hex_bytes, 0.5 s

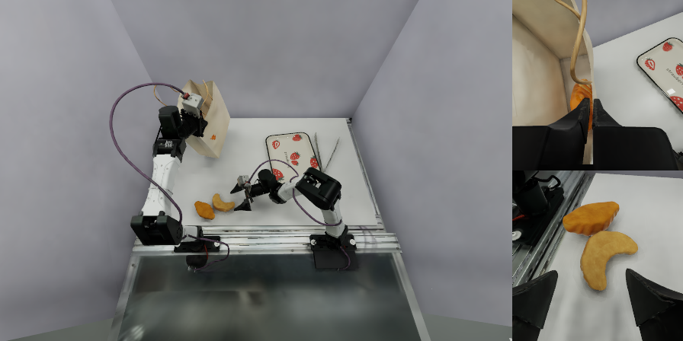R -102 893 356, -96 16 -24, -24 3 97, 86. L -208 611 583, 37 30 88, 92 4 -40, 3. Camera 972, 0 86 50, 100 0 0

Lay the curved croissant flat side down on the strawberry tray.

7F87F680580D8058000168018017FD8037F47FBFFF
